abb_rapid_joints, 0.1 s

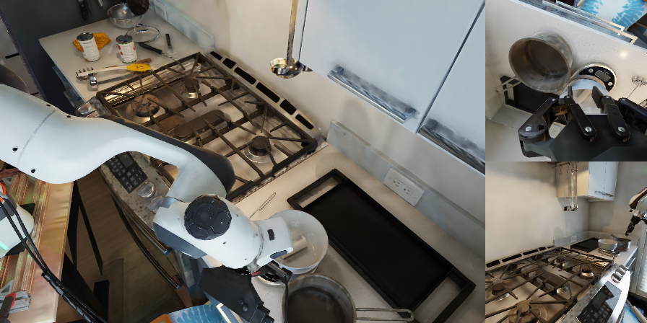R joints -43 38 15 -85 12 139 -84, 699 -364 191, 38 8 -92, -64 74 -20, 41. Camera 556 -677 940, 15 65 -74, 98 -21 1
MoveAbsJ [-42.9,38.2,15.1,-85.1,12.2,139.1,-83.9], vmax, fine, tool0;
g_MoveTo 40.8;

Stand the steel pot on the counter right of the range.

Stop;
